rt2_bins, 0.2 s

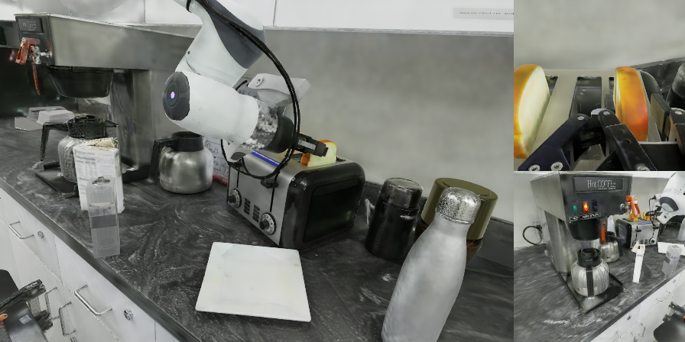R 677 -193 223, 93 -22 -30, -23 -97 1, 40. Camera 111 -470 382, 74 57 -35, 64 -77 10

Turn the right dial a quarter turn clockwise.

0 99 137 129 120 145 122 140
